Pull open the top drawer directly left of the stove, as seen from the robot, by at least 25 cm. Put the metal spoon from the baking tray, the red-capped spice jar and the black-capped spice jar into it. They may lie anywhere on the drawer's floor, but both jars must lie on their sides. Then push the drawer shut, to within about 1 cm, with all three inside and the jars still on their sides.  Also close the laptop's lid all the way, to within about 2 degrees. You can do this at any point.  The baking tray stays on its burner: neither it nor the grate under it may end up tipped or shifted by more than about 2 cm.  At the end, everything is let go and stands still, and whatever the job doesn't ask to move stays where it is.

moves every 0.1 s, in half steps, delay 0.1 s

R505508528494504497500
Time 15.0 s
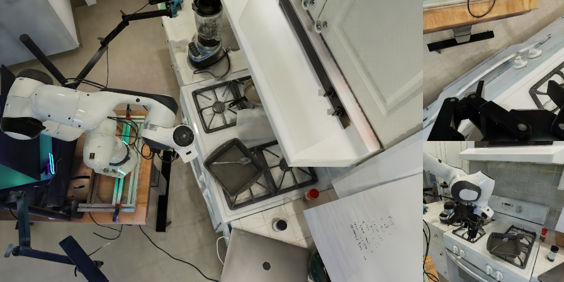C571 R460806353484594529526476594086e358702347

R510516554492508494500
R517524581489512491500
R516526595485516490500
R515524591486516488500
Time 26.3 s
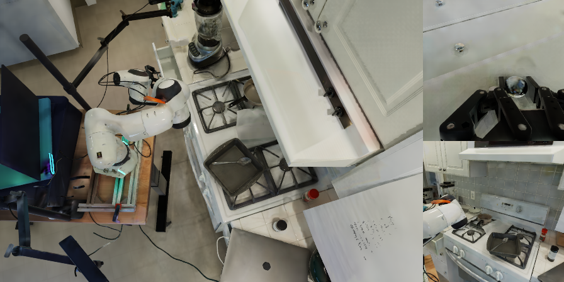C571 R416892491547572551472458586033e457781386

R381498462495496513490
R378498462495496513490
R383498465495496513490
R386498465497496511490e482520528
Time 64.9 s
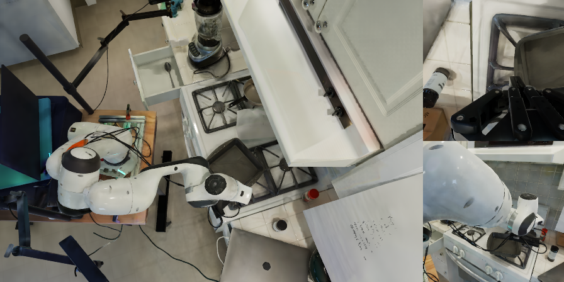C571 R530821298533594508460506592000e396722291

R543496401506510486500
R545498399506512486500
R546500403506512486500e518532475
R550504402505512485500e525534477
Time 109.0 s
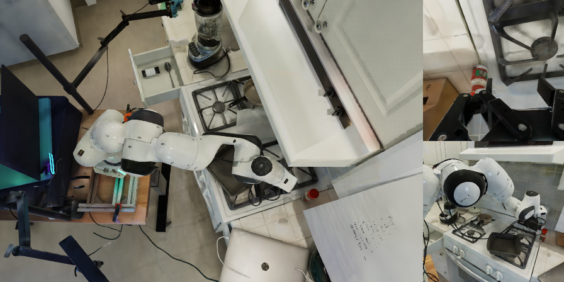C571 R581822313548588506487500599066e441726323

R524506444503504472500
R518502461503502477500
R513500468500502480500
R511498471500502483500
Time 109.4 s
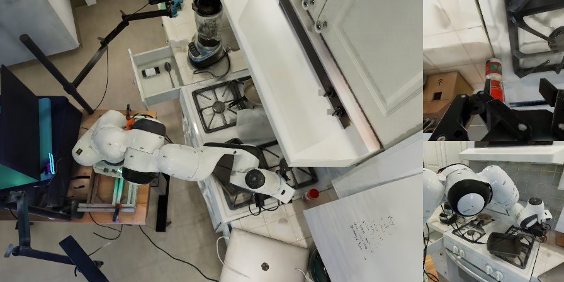C571 R584824305557582506490500599069e442730318

R511498473500502483500
R509498475502502484500
R508498473500502486500
R508498473500502486500
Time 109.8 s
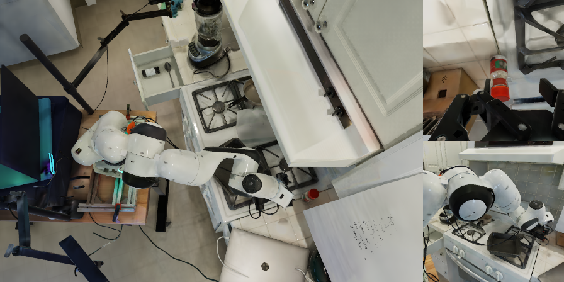C571 R586825302561579506491499600069e442732315

R508496473500502486500
R508496479499502487500
R506494483499502490500
R506494489499500490500
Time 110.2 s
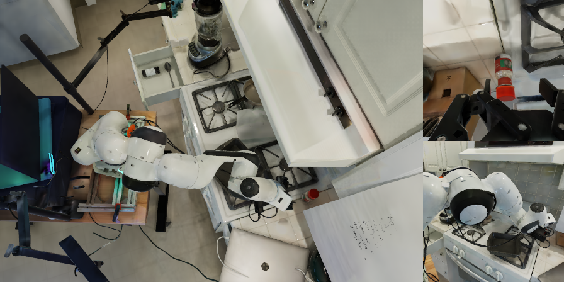C571 R586825299563577506491499600069e442733313

R506492492497500491500
R506492492497500491500
R504492490499500493500
R502494493
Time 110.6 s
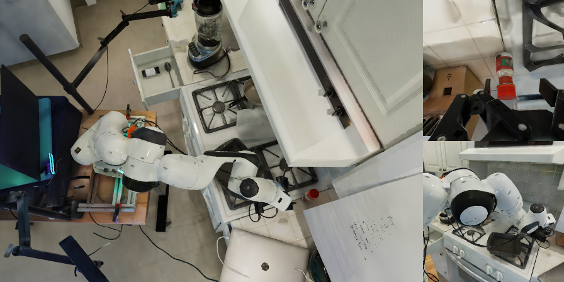C571 R587825299565576506491499600069e442733312

R500498494
hold
hold
R498500504
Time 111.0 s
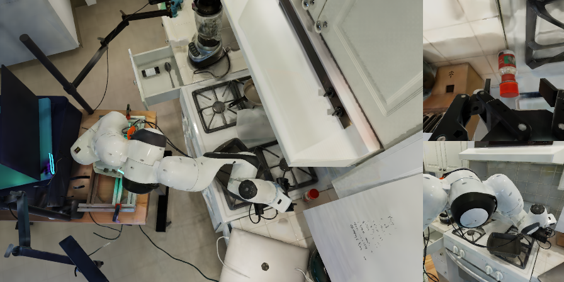C571 R587824297566575506491500600069e442734311

R497500503
hold
R496500501
R496500501
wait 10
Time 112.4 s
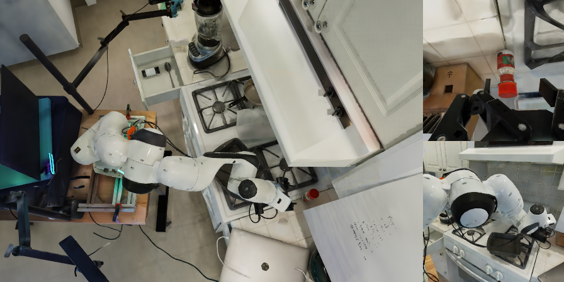C571 R587824298566574506491499600069e442734311

hold
hold
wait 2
R517520500500502489500
R532540502502502476500
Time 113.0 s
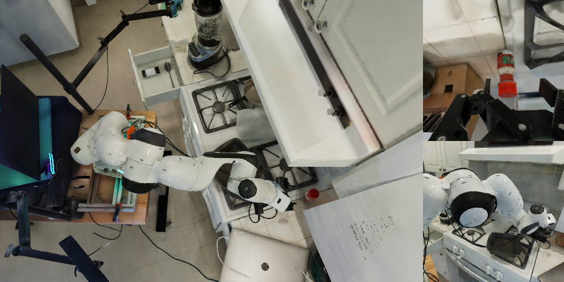C571 R587824298567574506491500600069e442734311

R551562504504500466500
R565582507505498459500
R565576501505498462500
R581570495505500468500
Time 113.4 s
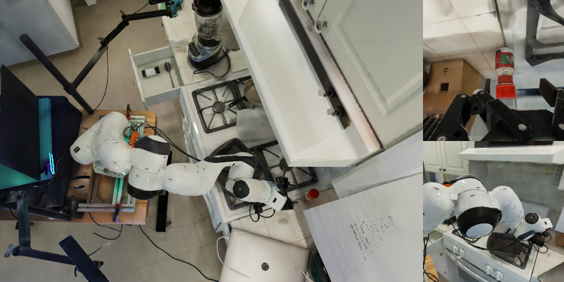C571 R591831300576564507491501600069e444743307

R589556489503502475500
R592544489503502477500
R582534491502502482500
R575530492502504487500
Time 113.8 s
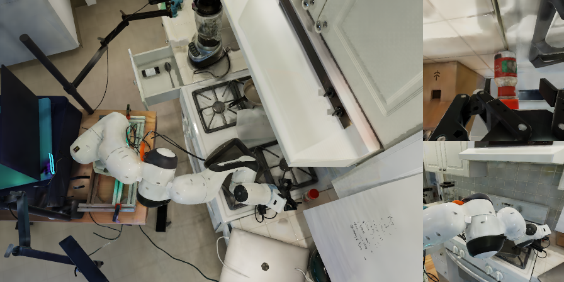C571 R599838301583556508490500600069e449758303

R565530490500504492500
R560528493500502494500
R552528497
R541526497
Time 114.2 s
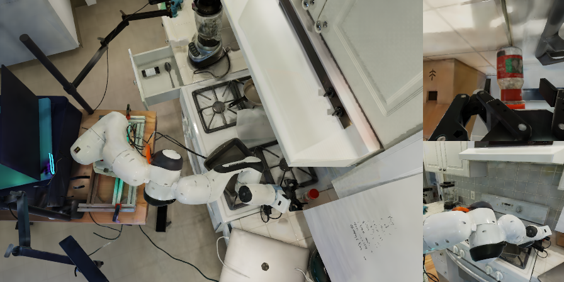C571 R606840301585552508492499600069e452767305

R537528495
R533528496
R533528496
R533530499
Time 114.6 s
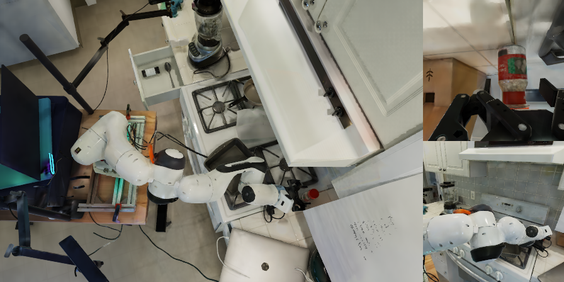C571 R609841300586551507492499600069e454771307

R527528499
R521526499
R518524499
R516524499
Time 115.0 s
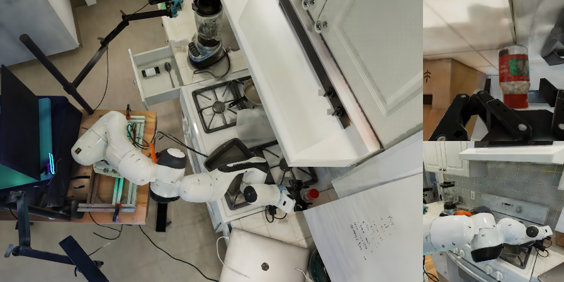C571 R611842300586551507492499600069e455773308

R513522499499498501493
R513516496499500501493
R512506492499502499460
R507500490499502499460
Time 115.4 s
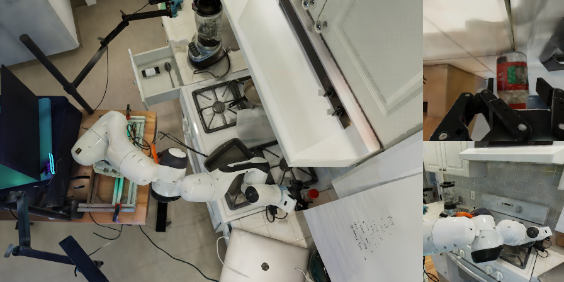C571 R612845301585552508491499600060e456776309

R504500493499502499460
R500502497500500500460
R499502499500500500460
R497502500500500500460
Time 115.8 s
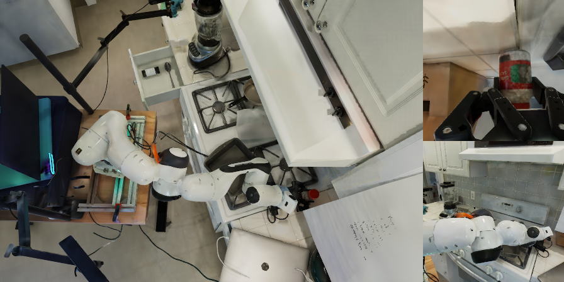C571 R613844300585552507492500600046e457777310

R496502501500500500460
R496502501
R496502501
R496502501
R496502501
R496502501
R496502501
R496502501
R496502501
R496502501
R496502501
R487476504
R477448508
R450418514498500513490
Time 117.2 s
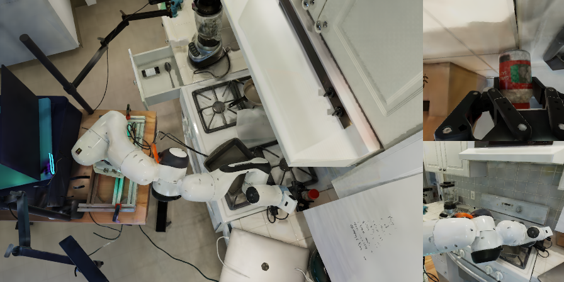C571 R613844301585552508491500600046e456775310

R427392520498500524490
R405374519498502535490
R386366517499504545490
R404396506499506540490
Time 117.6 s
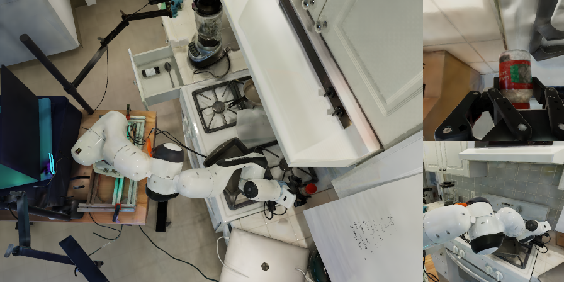C571 R606835305581558509488501599046e453760309

R395404512499508542490
R388410522498510544490
R390422539499508545490
R397422551498508544490
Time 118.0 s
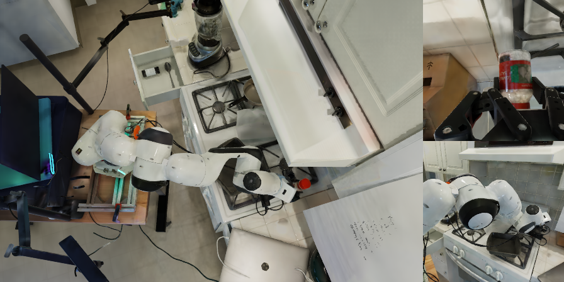C571 R593825308568573508487501599046e446737315

R408426555496508540490
R417436560496506537490
R422448566495506535490
R431454566495504532490
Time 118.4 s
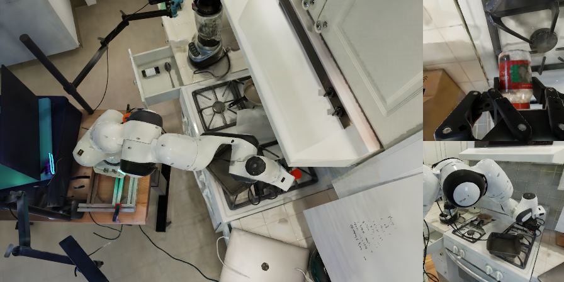C571 R580821318552585507486501599046e440724324

R435458568495504532490
R439460569495504532490
R443460565494504531490
R445460567492504530490
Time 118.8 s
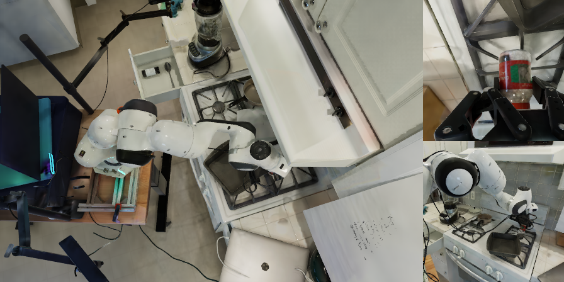C571 R570821329536593506483500598046e437719331

R445458569492504530490
R449458568492504530490
R450456570492504530490
R453454570492504530490
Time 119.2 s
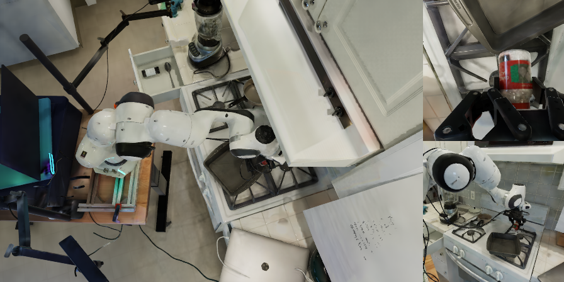C571 R561822341520598504480500598046e436717336

R459454567491504528490
R459454570491504528490
R459454573492504530490
R462456573492504530490
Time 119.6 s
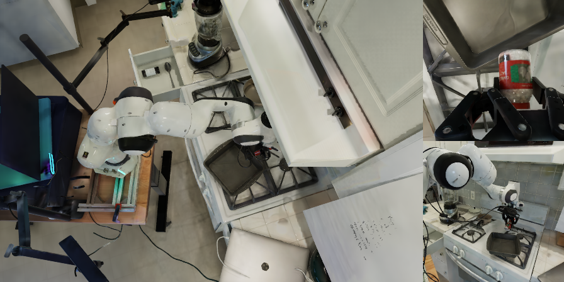C571 R552822351503600501477500597046e436717340

R464458576494504525490
R468462580494504522490
R470466579495504518490
R468466583495504513490
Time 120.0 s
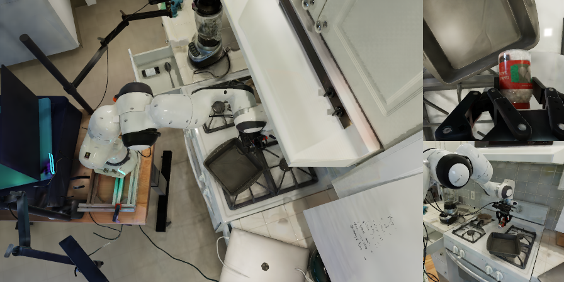C571 R543822362489599498475499597046e437717344

R466466583496506507490
R464464581496506504490
R456466581496506504490
R447464581496504504490
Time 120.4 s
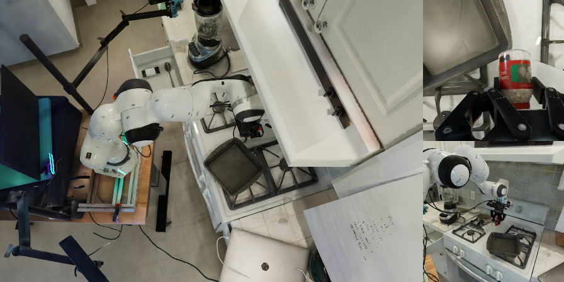C571 R538823374484599497473498596046e438717347

R446460577494504503490
R440458576494504503490e460470536
R437458576496506501490
R439458575497506503490
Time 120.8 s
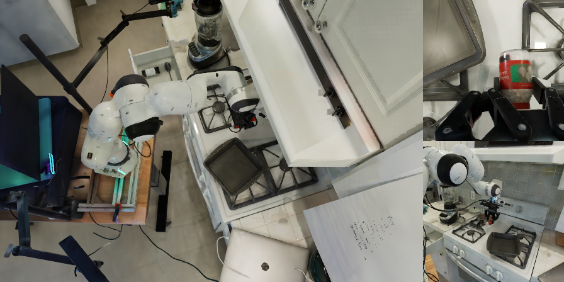C571 R530824386482598495471499596046e436716351

R436460575499506501490
R436462575499506501490
R438464574499506501490
R436466575499508501490
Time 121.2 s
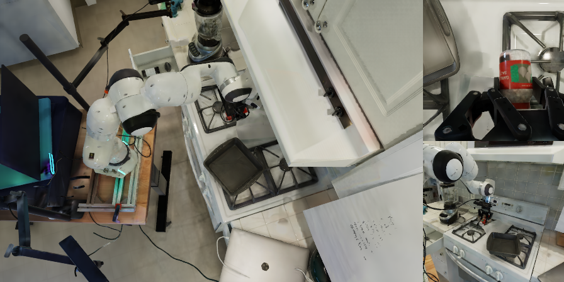C571 R521825396479598493469500595046e433714355

R433468578500508500490
R436468575500508500490
R435470576501506499490
R435472576501506499490
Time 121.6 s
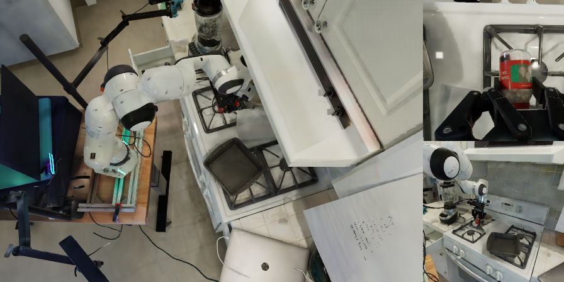C571 R511826406477597492467500594046e430712358

R438474574501506499490
R436476575500508497490
R435478573500508497490
R436478572502510496490
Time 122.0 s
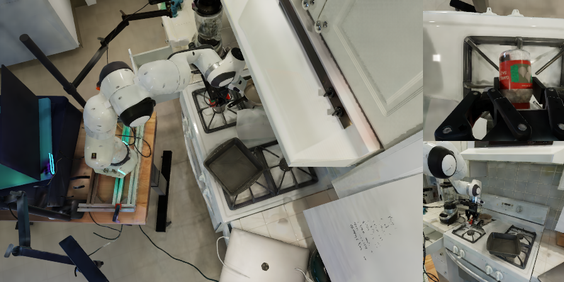C571 R500829415475596491465500594046e428711360

R433478572503510497490
R432478571503510497490
R435478568502510496490
R432480568502510496490
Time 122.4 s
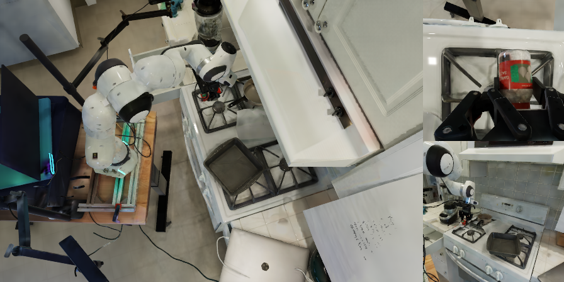C571 R490831424474596490465500594046e425710363

R429482568500510497490
R432482565500510497490
R431484566502510496490
R431484566503510497490
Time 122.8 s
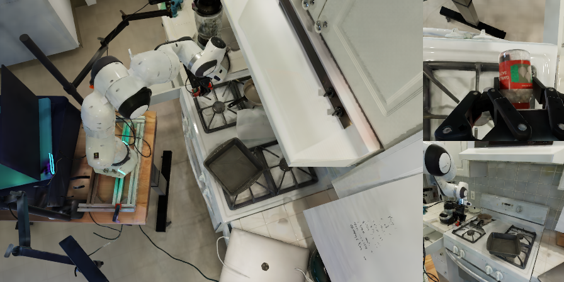C571 R479834432473596489465500594046e423709365

R431484563503510497490
R429486562502512496490
R429486562500512497490
R431486561500510497490
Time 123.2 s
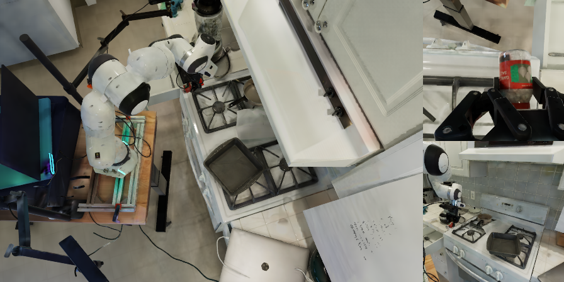C571 R467838439472595489465500594046e422709368

R428488561501510499490
R426492562503510497490
R429494562503512497490
R428496563501512499490
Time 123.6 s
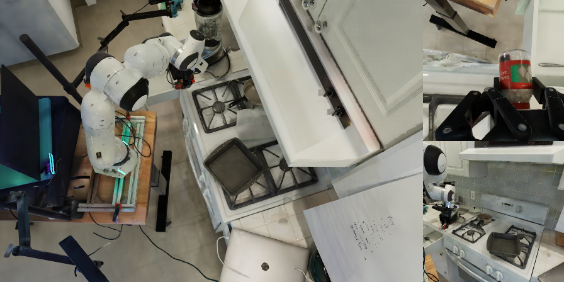C571 R455841446472595489465501594046e420709370

R426496565501512499490
R428498566503510500490
R426500568503510500490
R426502568501512501490
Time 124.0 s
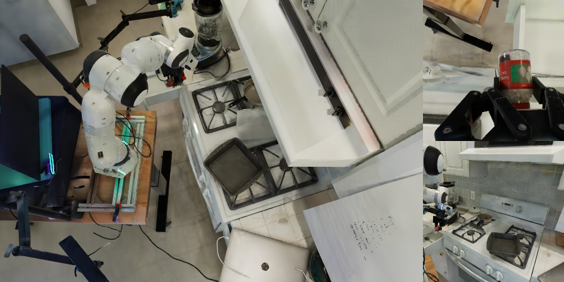C571 R444844452472595488465501594046e419709373

R428500566501512501490
R426502568501512501490e489508532
R425502569501510501490
R428502569501510501490
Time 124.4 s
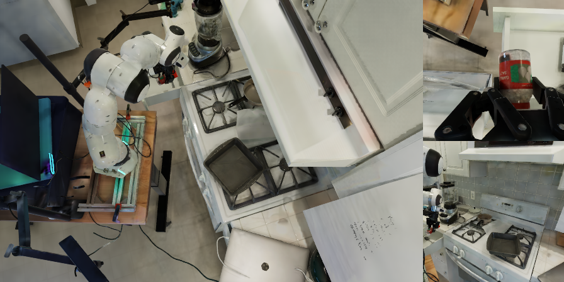C571 R432848458471595488465501594046e419711377

R431502566501512501490
R439502564501512501490
R449500560501512501490
R459496556501512501490
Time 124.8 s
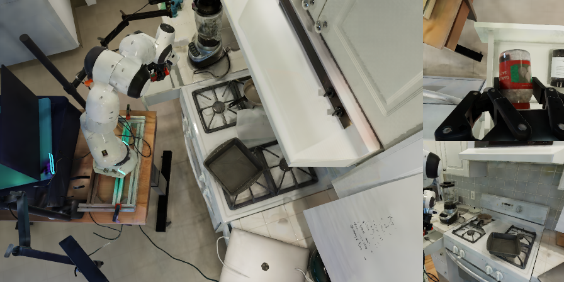C571 R420851464470595488465500594046e419713381

R475490549500512500490
R482486548501512499490
R488484548501510499490
R489484546501510499490
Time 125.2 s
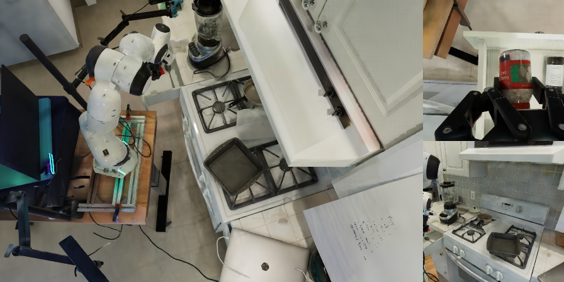C571 R414853467469594488465500594046e419714384

R489484544501510499490
R489484544501510499490
R491484542501510499490
R491484542500510497490
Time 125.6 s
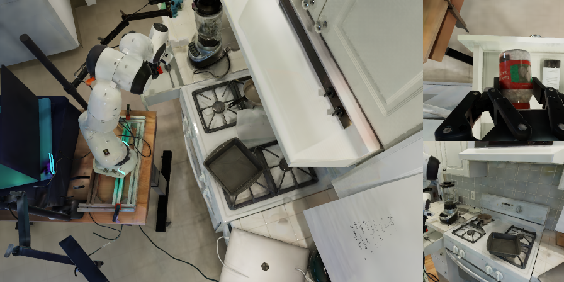C571 R411854468469594489465500594046e419715385

R495484541500510497490
R499482540500510497490
R505480537500508497490
R511480534500508497490
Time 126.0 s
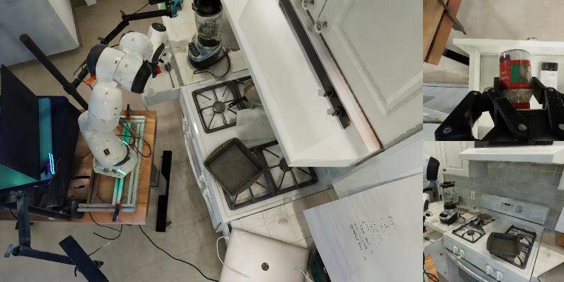C571 R409855469468594489466500594046e419716386

R512480533500508497490
R511480531500508497490
R508482526500506497490
R503488514
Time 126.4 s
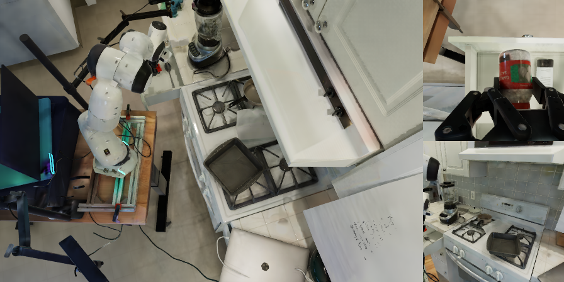C571 R410854472469595490468499595046e419716387

R500492503
R499496496
R500498494
R500500494
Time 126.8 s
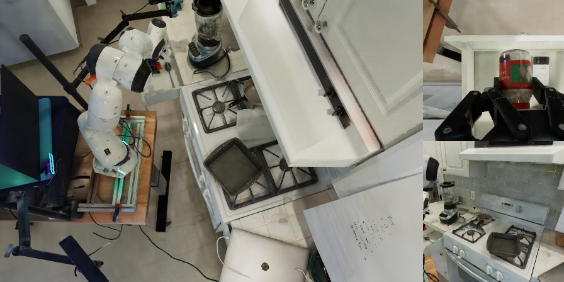C571 R410852474469595491469500595046e419716387

hold
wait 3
R497524497498500504490
R496550498498500507490
R493578498497500508490
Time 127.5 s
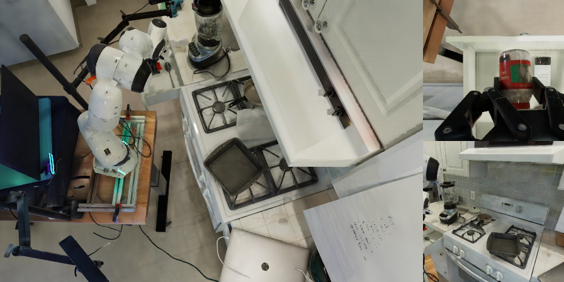C571 R410853473469594489469500595046e419717388

R494598503498500510490
R494596511501500510490
R494598514504500510490
R494600517504500510490
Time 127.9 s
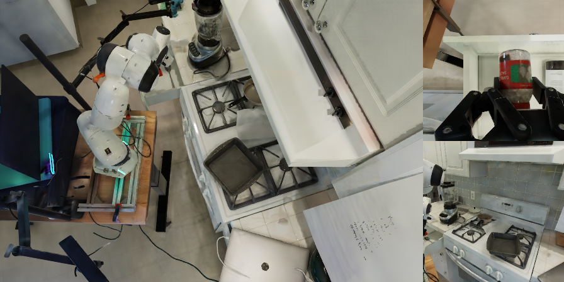C571 R409865471464592486470503595046e424724393

R495590518505500509490
R497592520506498506490
R498588518507498504490
R500582520506496503490
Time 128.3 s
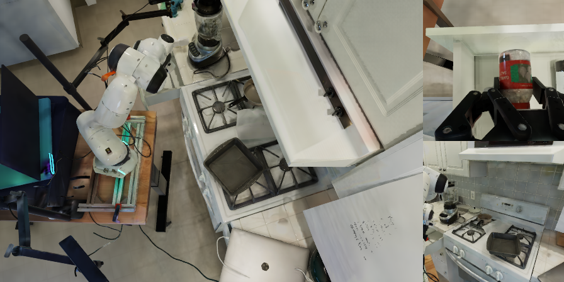C571 R408878471460591485471503596046e430733398

R500558517507496502490
R501550518507496502490
R502542517508496500490
R502540517508496500490
